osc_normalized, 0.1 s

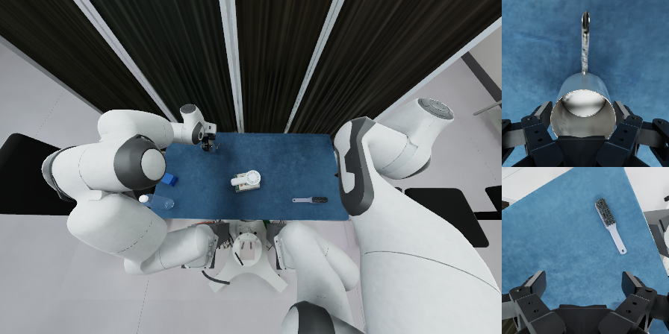R 319 -396 331, -1 1 -100, -89 46 1, 85. L 562 263 58, 0 -1 -100, -100 -4 0, 68. Camera 99 -22 884, 35 0 -94, 2 -100 0

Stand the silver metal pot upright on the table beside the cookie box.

[0.000, 0.000, 0.000, 0.000, 0.000, 0.000, -1.00, 0.000, 0.000, 0.000, 0.000, 0.000, 0.000, 0.34]
